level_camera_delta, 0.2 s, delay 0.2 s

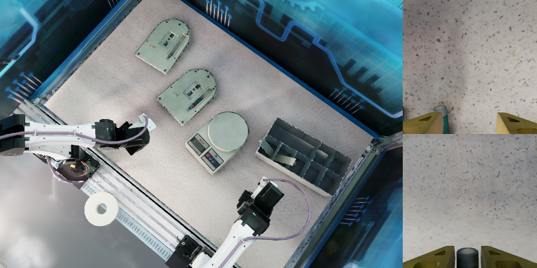R 173 1157 23, 13 97 21, 84 1 -55, 13. L -230 1208 256, 22 95 24, 63 5 -78, 33. Camera 1281, 0 98 22, 100 0 0

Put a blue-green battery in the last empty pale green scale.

R500500500500500500487 L469511502490491507499
